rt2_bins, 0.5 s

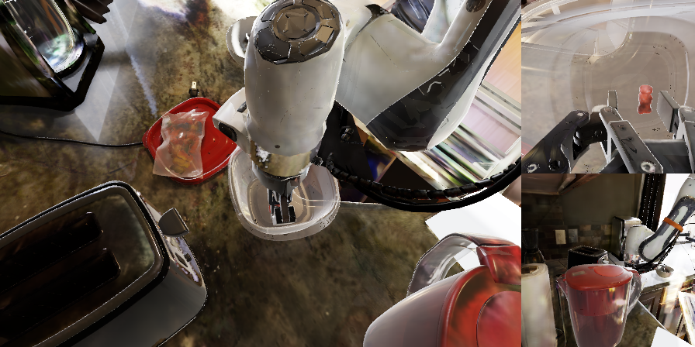R 425 -6 15, 2 2 -100, 57 82 3, 43. Camera 590 139 554, -30 -33 -89, -74 67 0

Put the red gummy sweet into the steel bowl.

0 127 127 129 128 128 126 254
